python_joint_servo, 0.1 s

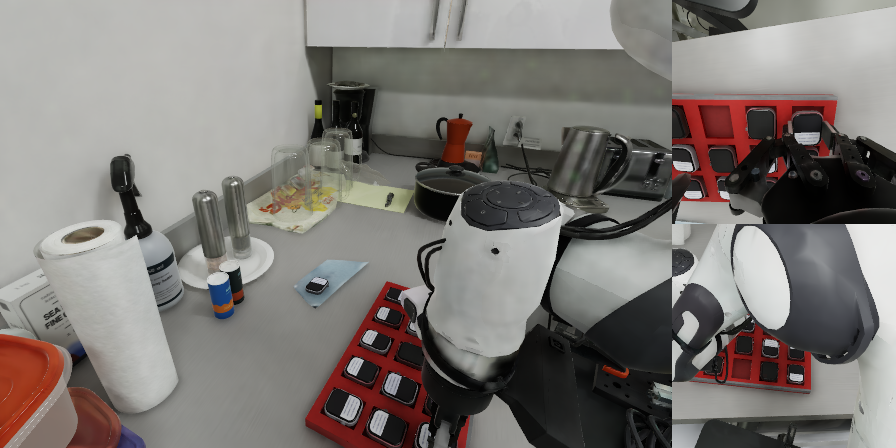R joints 38 26 11 -138 -21 161 54, 295 376 42, 0 -2 -100, -24 97 -2, 41. Camera 248 645 483, 56 -67 -48, -76 -65 2
arm.servo_j([0.663, 0.452, 0.187, -2.414, -0.367, 2.816, 0.950])
arm.gripper.move(0.041)

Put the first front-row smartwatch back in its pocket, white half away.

arm.servo_j([0.666, 0.466, 0.182, -2.412, -0.371, 2.840, 0.956])
arm.gripper.move(0.001)
